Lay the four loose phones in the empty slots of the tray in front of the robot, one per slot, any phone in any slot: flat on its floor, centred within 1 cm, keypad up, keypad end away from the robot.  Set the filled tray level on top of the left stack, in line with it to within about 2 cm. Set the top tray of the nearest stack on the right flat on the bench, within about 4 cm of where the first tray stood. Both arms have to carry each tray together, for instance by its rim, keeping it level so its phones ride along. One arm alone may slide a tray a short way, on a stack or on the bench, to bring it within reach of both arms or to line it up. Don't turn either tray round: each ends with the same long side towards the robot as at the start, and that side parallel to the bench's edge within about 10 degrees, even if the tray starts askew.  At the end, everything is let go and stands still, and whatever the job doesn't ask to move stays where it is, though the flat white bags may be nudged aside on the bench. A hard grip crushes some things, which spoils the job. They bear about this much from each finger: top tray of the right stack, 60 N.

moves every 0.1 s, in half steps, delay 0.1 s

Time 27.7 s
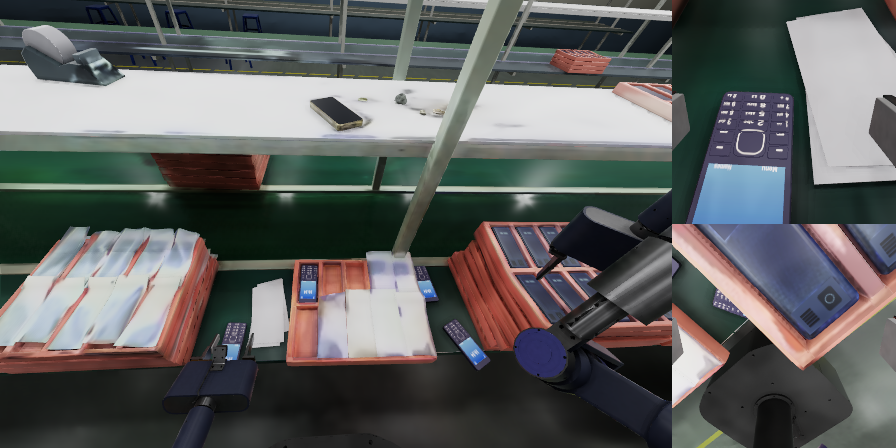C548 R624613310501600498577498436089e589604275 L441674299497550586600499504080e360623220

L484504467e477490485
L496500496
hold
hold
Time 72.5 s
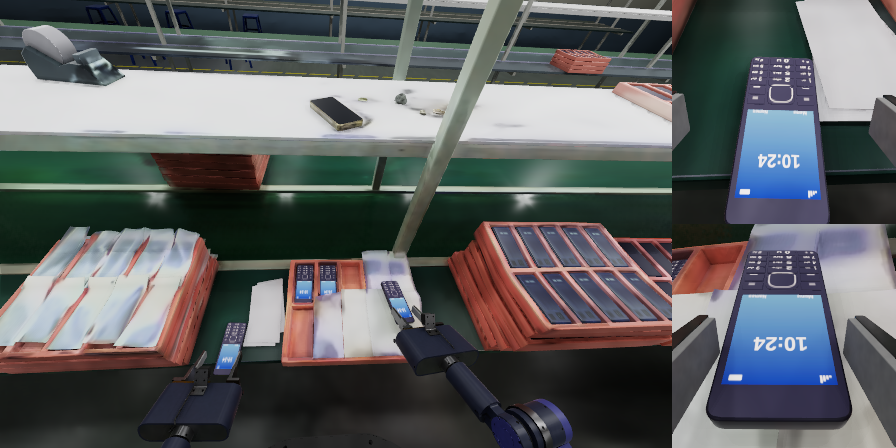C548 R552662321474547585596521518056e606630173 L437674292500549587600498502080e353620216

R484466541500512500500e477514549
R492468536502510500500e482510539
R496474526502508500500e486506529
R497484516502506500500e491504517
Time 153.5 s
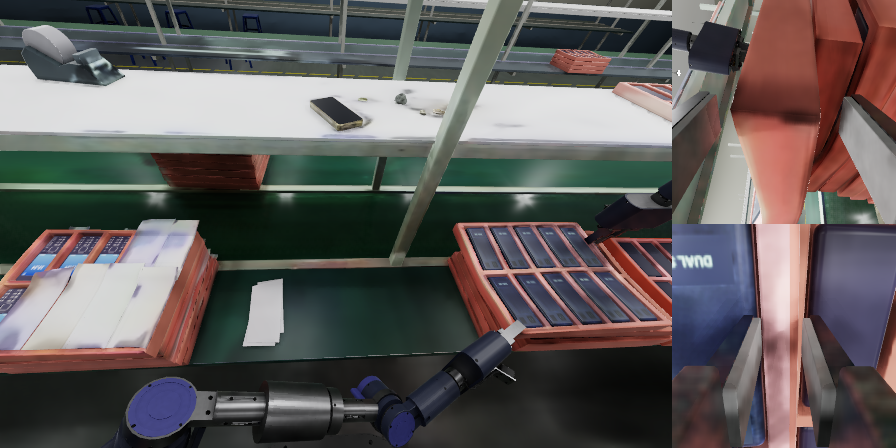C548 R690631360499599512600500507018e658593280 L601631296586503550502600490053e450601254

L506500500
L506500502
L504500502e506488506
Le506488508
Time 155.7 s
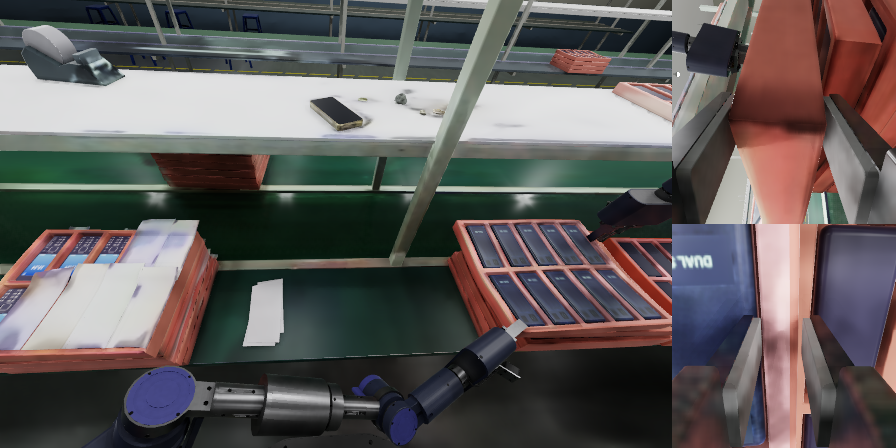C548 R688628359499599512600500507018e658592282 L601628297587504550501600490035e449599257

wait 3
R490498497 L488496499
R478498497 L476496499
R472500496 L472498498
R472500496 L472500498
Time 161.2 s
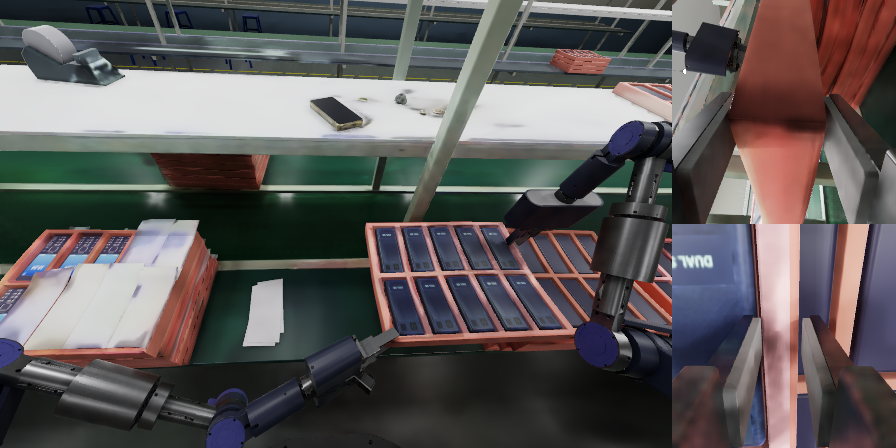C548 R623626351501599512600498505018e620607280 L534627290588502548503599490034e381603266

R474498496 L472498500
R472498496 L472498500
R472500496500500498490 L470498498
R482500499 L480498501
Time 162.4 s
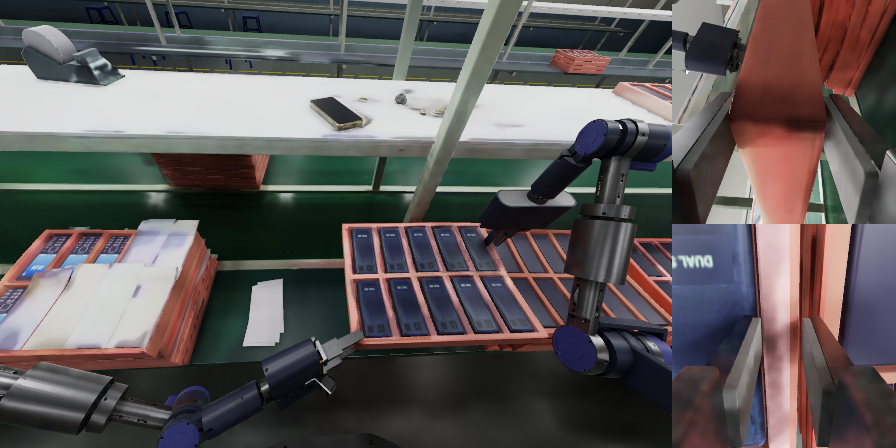C548 R606625349502599512600497504018e610607279 L517628289588502547504599489034e366599263

R484506499 L482504501
R480512499 L480510501
R476516499 L478512499
R476516499 L476512499
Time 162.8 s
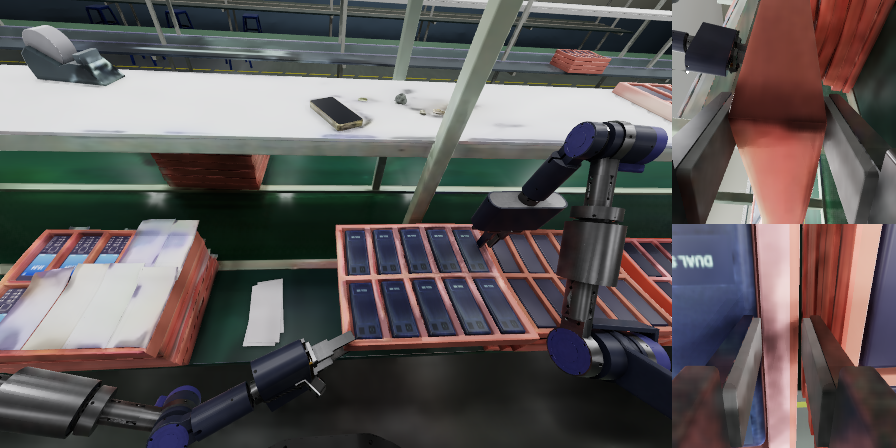C548 R603626348502599512600497504018e607608278 L513629289588501547504599490034e362599261

R476514499 L476512501
R486508499 L486506501
R488512499 L488510499
R486520499 L486516499
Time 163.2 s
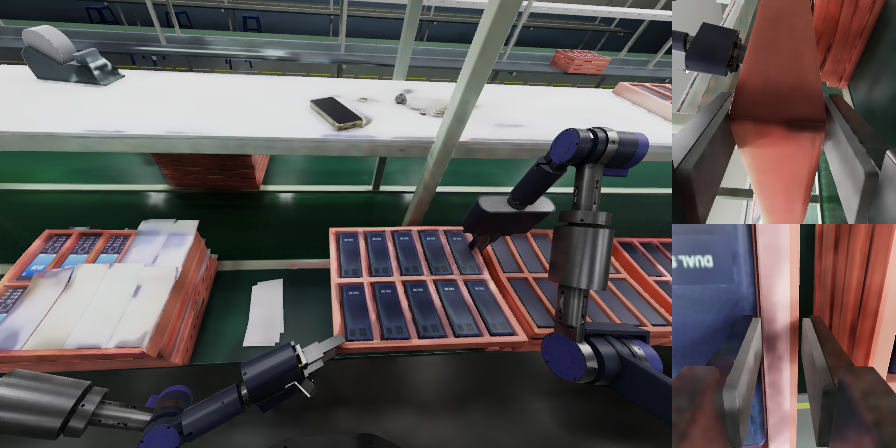C548 R598629348502599512600497504018e605609276 L509632288588501547504599490034e359598259

R484524499 L484520501e489506485
R484522499 L484520501e489506485
R484522499 L484520499
R484524499 L484520499
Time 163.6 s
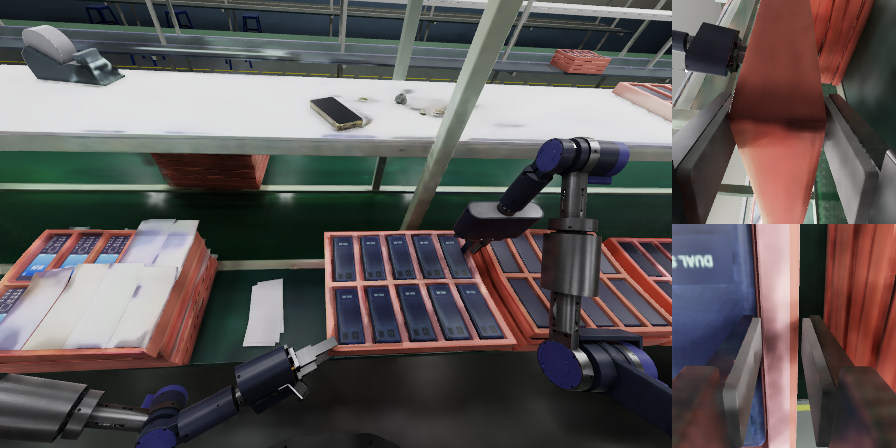C548 R595634348502599512600497504018e603611274 L505637288588501547504599490034e357599257

R484524499 L484520501
R490514499 L490512501
R488516499 L490512499
R486520499 L486516499
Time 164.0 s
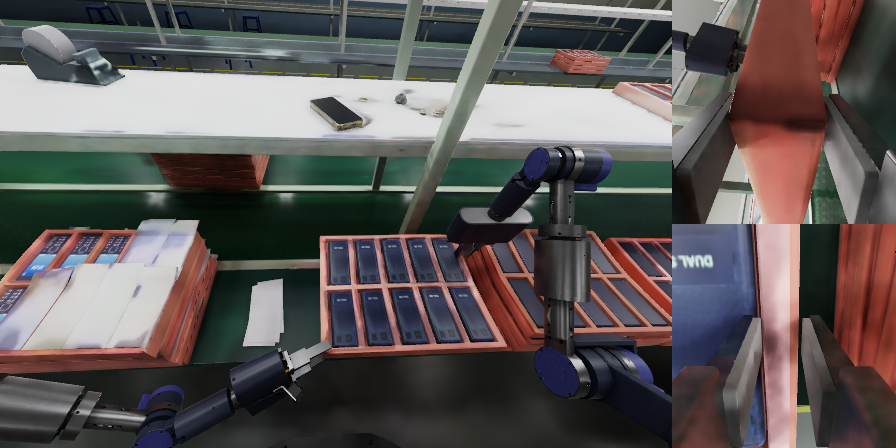C548 R592638348502599512600497504018e601612272 L502641288588501547504599490034e356599257

R484522499 L484520501
R484522499 L484520501
R484524499 L484520499
R484524499 L484520499
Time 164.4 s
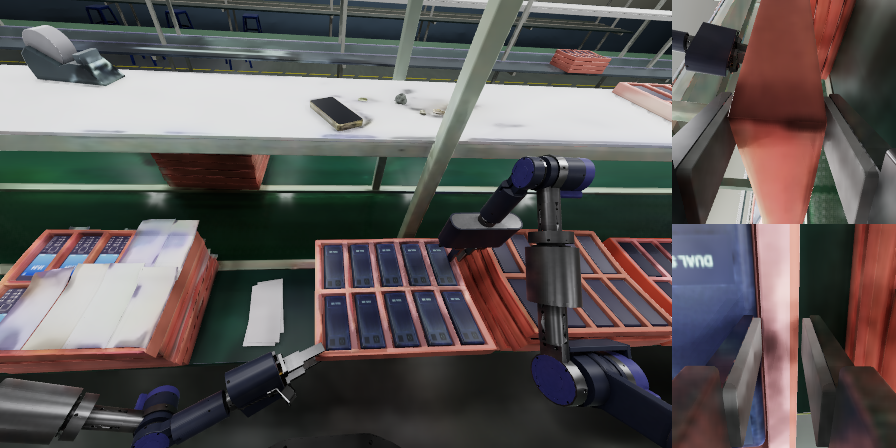C548 R589643348502599512600497504018e599614270 L499645288588501547504599489034e355599256

R484522499 L484520501
R490516499 L490512501
R490514499 L490512501
R486520499 L486516501
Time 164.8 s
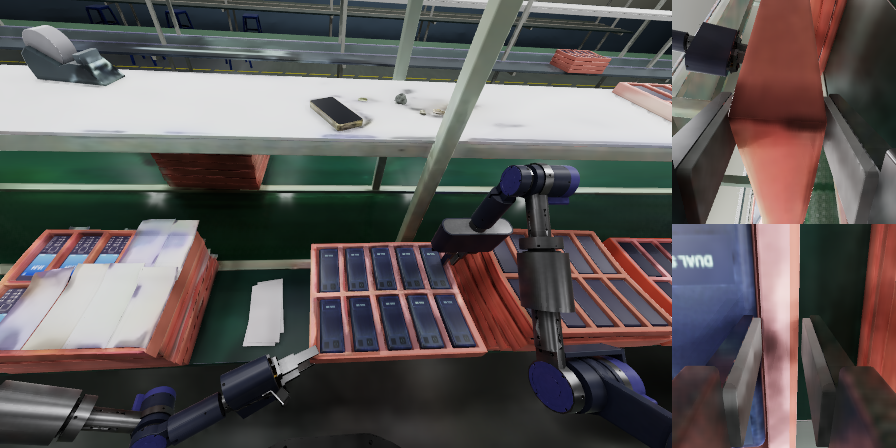C548 R586646347502599511600497504018e598615268 L497649287588502547504599489034e355599255

R484524499 L484520499
R484524499 L484520499
R484522499 L484518501
R484522499 L484520501
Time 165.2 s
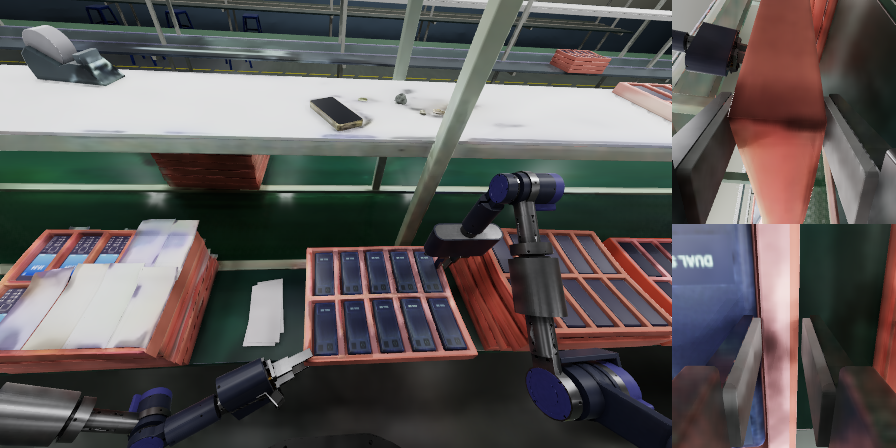C548 R582652347502599511600497504018e596616265 L493654287588502547504599489034e355600255

R484522499 L484520499
R490516499 L490512499
R490514499 L490512501
R486520499 L486518501
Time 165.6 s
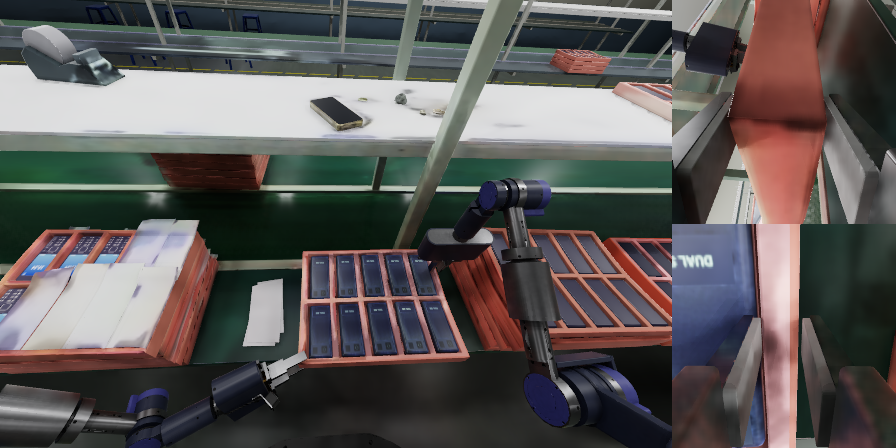C548 R579655347502599512600497504018e595617264 L490658287588502547504599489034e355600254

R484524499 L484520499
R484522499 L484520499
R484522499 L484520501
R484522499 L486520501
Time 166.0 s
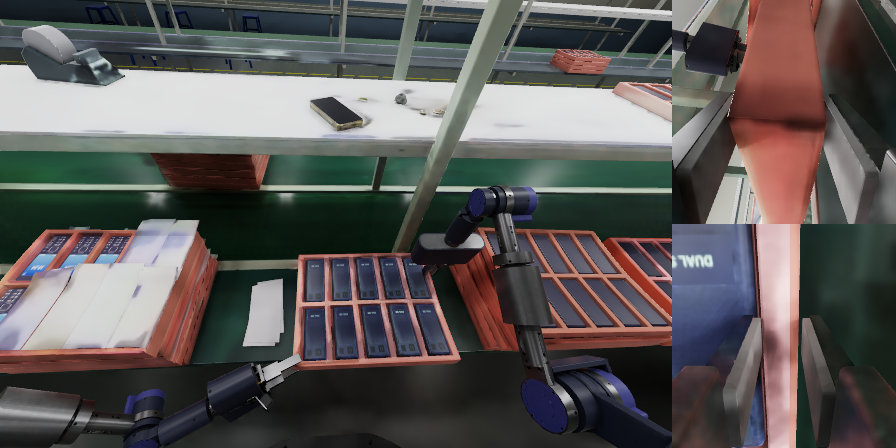C548 R576660347502599511600497504018e593618262 L486663287588501547504599489034e355601253

R486522499 L486518499
R490516499 L490510499
R494512500 L494514502
R496514500502500498490 L496522502502500498490
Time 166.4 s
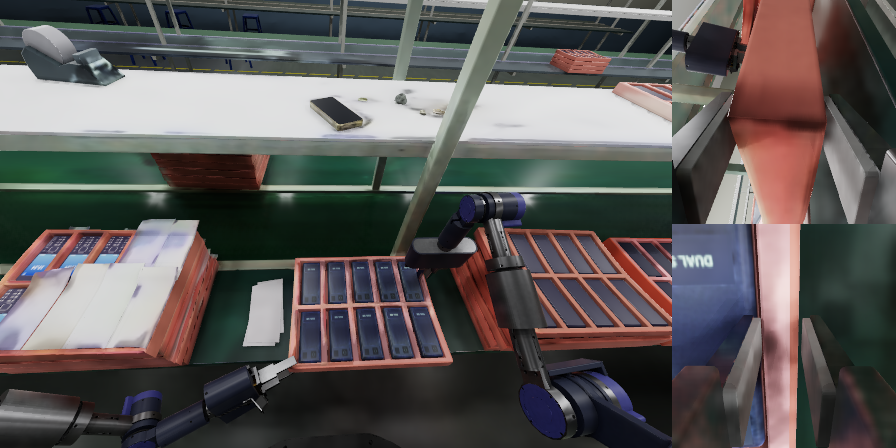C548 R573664346502599511600497504018e592619260 L484667287588501547504599489034e355602253

R496514500 L496524500
R496514500502500496490 L496522500502500498490
R496510500 L498514500
R496508500 L498514500504500498490
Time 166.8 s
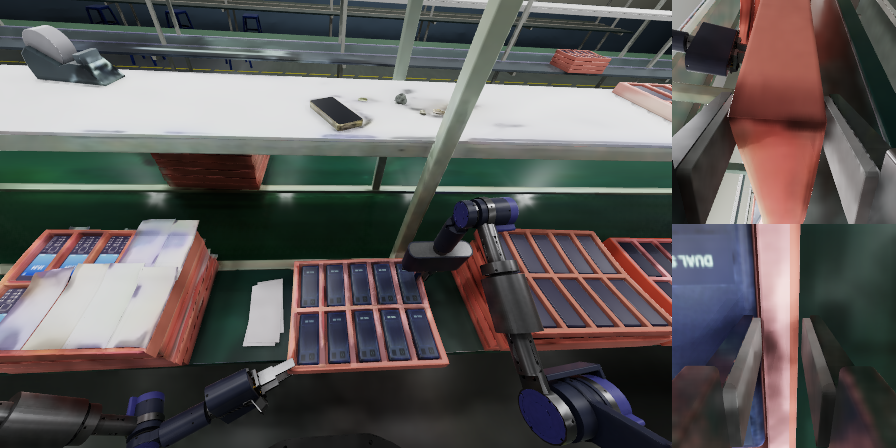C548 R572667346504599512600495504018e592619259 L483671287588500547505599490034e358605252

R496508500 L498516500
R496508500502500498490 L498516500
R498508500 L498514500502500498490
R498508500 L498512500
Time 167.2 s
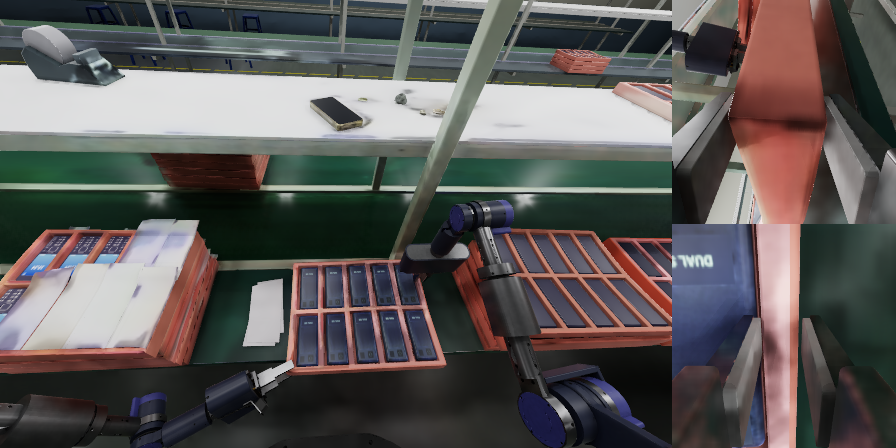C548 R572669346505599514600494504018e591620258 L482675287588498547506599492034e361607251

R498508500502500498490 L500510500502500498490
R498506500 L500510500
R500504500 L500506500
R500506500 L500506500
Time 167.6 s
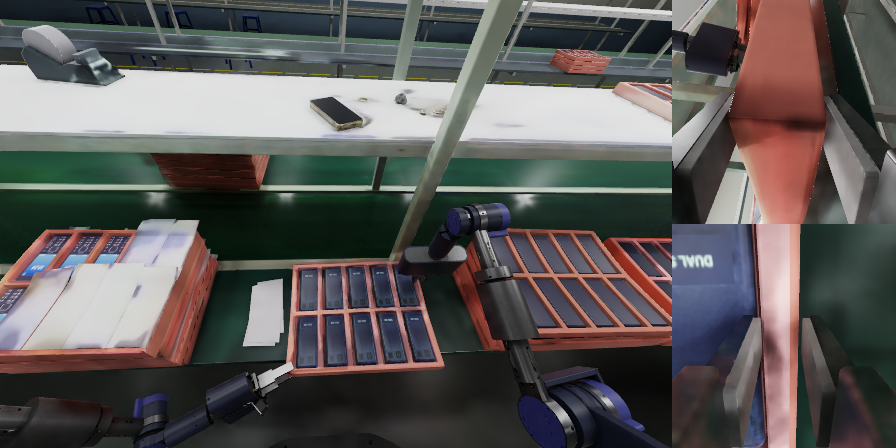C548 R571670346506599514600493504018e591620257 L482678286588497547507599492034e363609250

R500508502 L500506500
R500508502 L500506500
R500508500 L500506502
R500506500 L502506502
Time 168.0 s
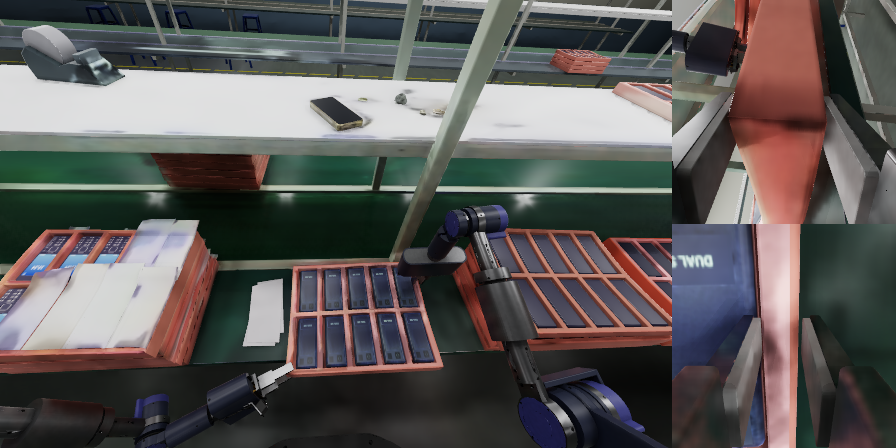C548 R571672346506599514600493504018e591621257 L482680286588497547507599492034e364610250

R500506502 L502504500
R500506502 L500502500
R500504500 L500502500
R500504500 L500504500
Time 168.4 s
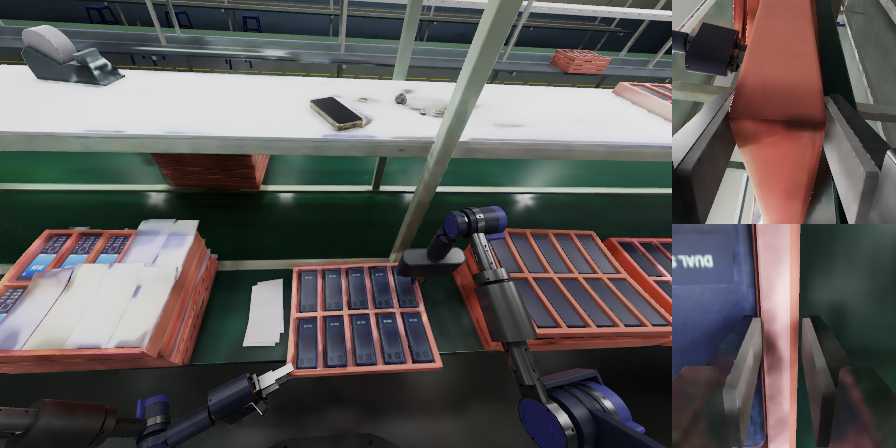C548 R571673346506599515600493504018e591621256 L482680286588497547507599493034e365611250

R500506500 L502504500
R500506502 L502504500
R500504502 L500504500
R500504500 L500504500
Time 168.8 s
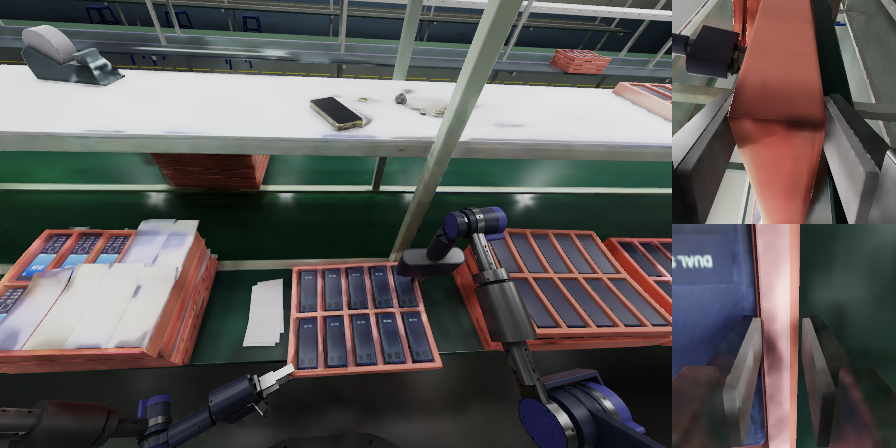C548 R571673347506599515600493504018e591621256 L482681286588497547507600494034e366611250

R500504500 L500504502
R500506500 L500504502
R500506500 L500504500
R500504500 L500504500
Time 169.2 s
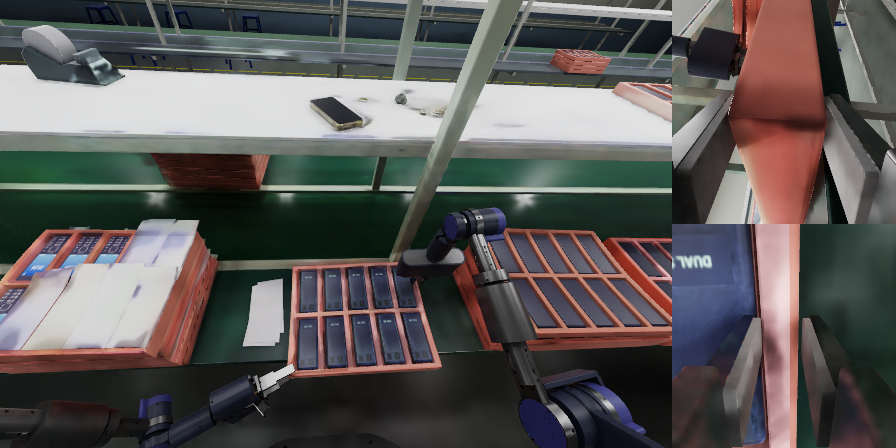C548 R571674347506599515600493504018e591621256 L482682286589496546507600496034e366612250

hold
hold
hold
hold
R500500502500500500514
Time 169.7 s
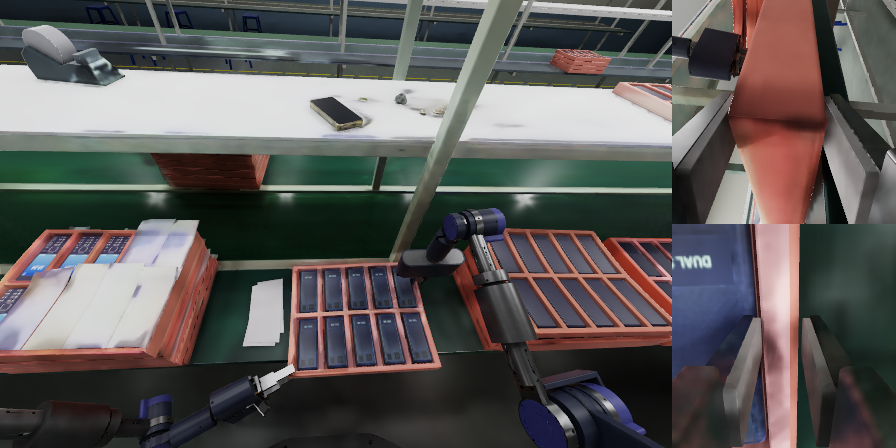C548 R571674347506599515600493504018e591621256 L482682286589496546507600496035e367612249

R500500500500500500513
R500500500 L500500502494500496490
L500500502494500496490
hold
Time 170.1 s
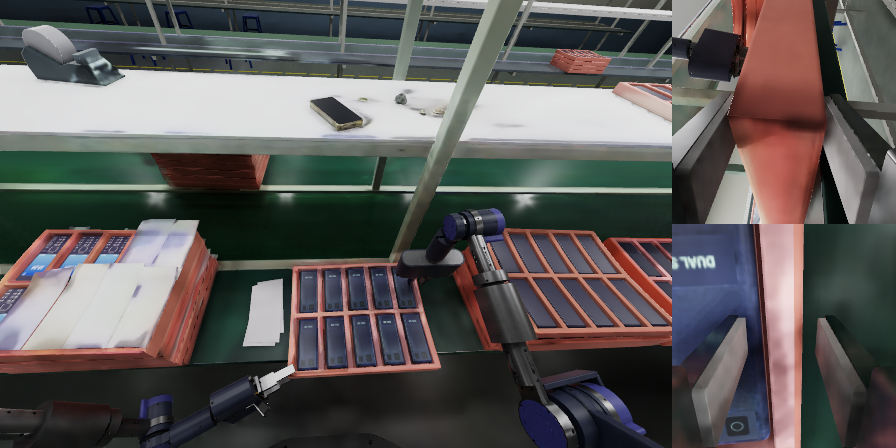C548 R571674346506599515600494503031e591621256 L482682286589496546506600497035e367612249

hold
R500488502 L500500500494500498520
R500476500 L500500502494500498520
R500472500 L500500500504500502507
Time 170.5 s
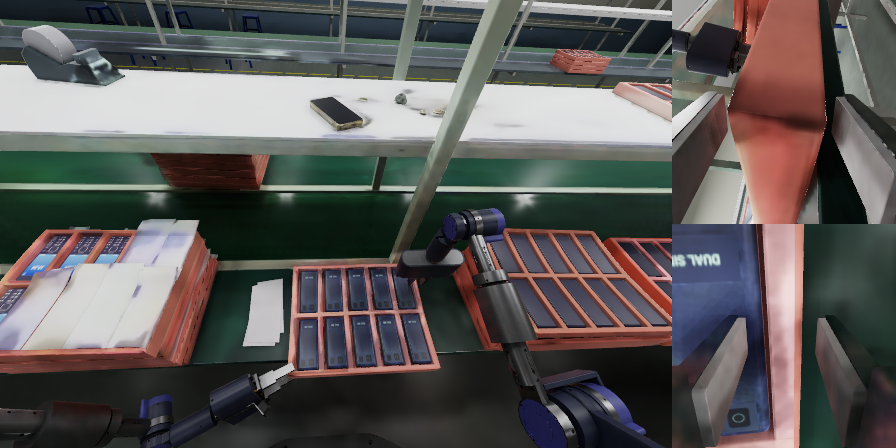C548 R571674346506599515600494503031e591621256 L482682286588496546509599492050e367612249

R500476500
R500482500500500500525 L490500495500500500505
R500484500500500500525 L483500491500500500505
R500484500500500500509 L481500489
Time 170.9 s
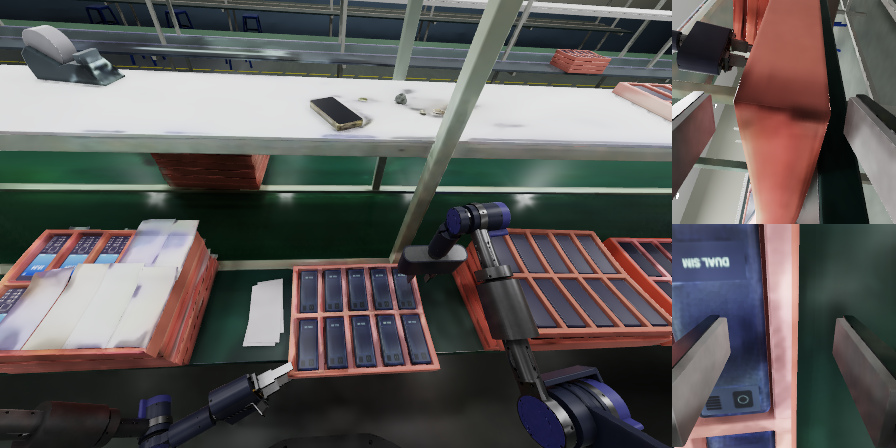C548 R571669346506599514600494503051e591620257 L481682286588496547508599493058e366612249

R500486500 L481500489
R500486502 L483500491
R500488502 L485500491
R500492500 L488502493
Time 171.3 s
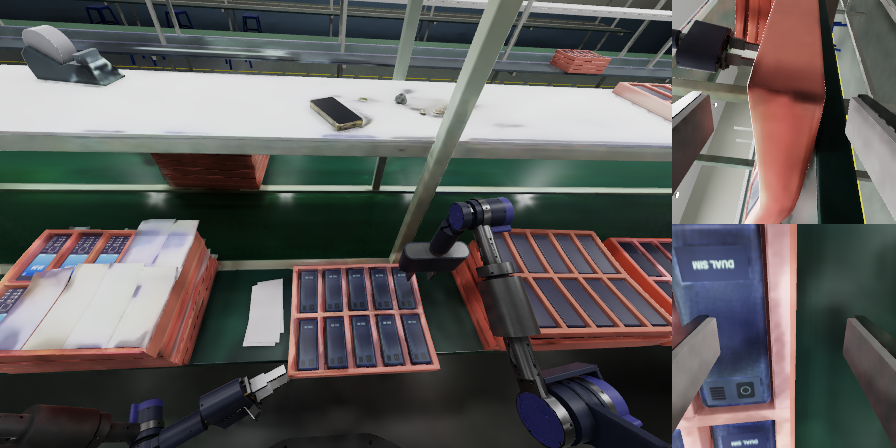C548 R570666346506599514600494503056e591619258 L477682284588496547508599493059e364611248

R500492500500500500524 L490502495502500500505
R502492500500500500524 L490500495502500500505
R502492500500500500508 L490500493
R500492500 L490500493
